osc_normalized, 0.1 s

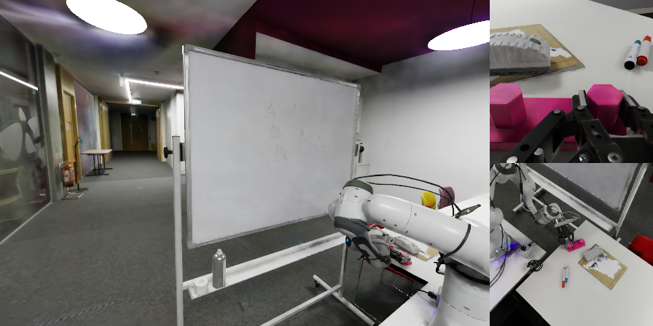R 298 -408 33, -44 -85 -28, -89 46 1, 36. Camera -122 857 659, 86 -49 -14, -49 -87 3

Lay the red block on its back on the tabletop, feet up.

[0.001, 0.000, -0.003, 0.000, 0.000, 0.000, -0.36]
